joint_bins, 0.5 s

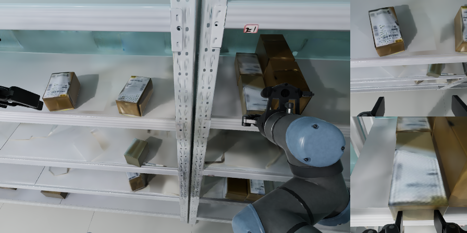R joints -55 -75 -135 -18 66 24, 525 -231 39, 75 2 -66, 2 -100 -1, 45. L joints -43 -53 -110 -85 69 42, 377 366 186, 50 0 -87, 0 -100 0, 88. Camera 76 -43 530, 66 10 -75, 13 -99 -3

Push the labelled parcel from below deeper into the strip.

126 126 132 127 129 127 130 128 128 128 128 128 128 255
